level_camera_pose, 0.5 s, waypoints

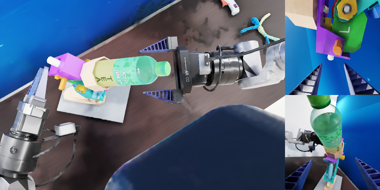R 7 631 252, -96 -23 -15, -10 -22 97, 102. L -233 600 240, 29 -14 95, -52 81 27, 53. Camera 878, 0 96 29, 100 0 0
R502658313404477485490478597102 L442650310529486595448581527053

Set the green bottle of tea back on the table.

R502658313404477485490478597103 L441649307529486595448581528055
